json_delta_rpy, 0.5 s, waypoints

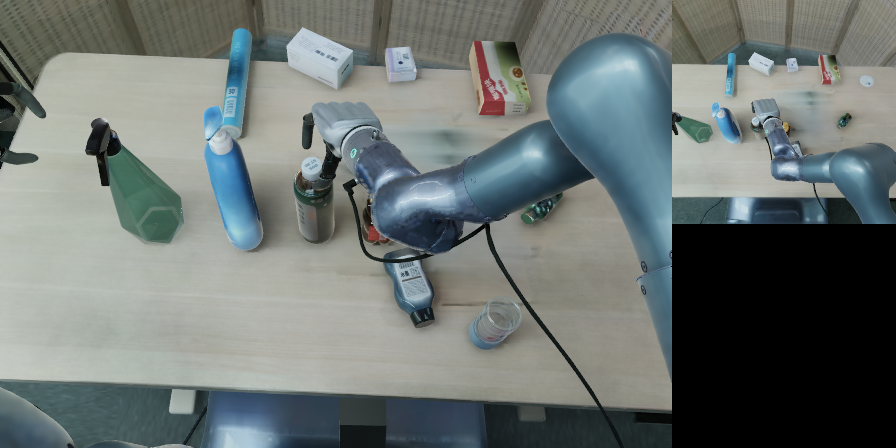R 444 85 204, -21 68 -70, 95 30 2, 64, tips -45 82 122, -60 136 133, -60 81 85, -71 68 75, -75 71 47. L 430 472 258, 17 -68 -71, 99 10 14, 58, tips -10 84 127, 3 134 140, 8 93 80, 28 73 79, 50 83 86. Camera 13 23 848, 46 3 -89, 7 -100 0

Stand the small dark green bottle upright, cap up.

{"right": {"position": {"x": 9.4, "y": -52.0, "z": 11.0}, "rotation": {"roll": -4.8, "pitch": -1.4, "yaw": 2.3}, "grip": 0.71, "thumb": {"thumb_x": 0.0, "thumb_y": 0.1, "thumb_z": -0.1}, "index": {"index_x": 0.0, "index_y": -0.1, "index_z": 0.0}}, "left": {"position": {"x": 0.1, "y": 0.0, "z": 0.2}, "rotation": {"roll": -0.1, "pitch": 0.0, "yaw": 0.0}, "grip": 0.65, "thumb": {"thumb_x": -0.1, "thumb_y": 0.6, "thumb_z": -0.5}, "index": {"index_x": 0.1, "index_y": -0.8, "index_z": 0.0}, "middle": {"middle_x": 0.0, "middle_y": 0.0, "middle_z": -0.1}}}
